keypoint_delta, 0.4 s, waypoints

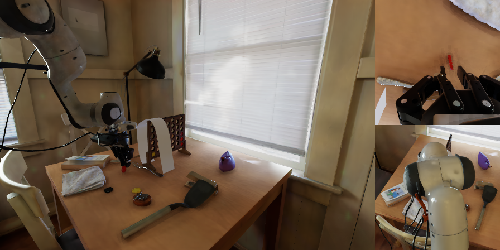R -300 390 828, 10 99 5, -86 6 51, 30. Camera 429, 0 23 97, 100 0 0

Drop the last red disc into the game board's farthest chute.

R511505504484505497467499480
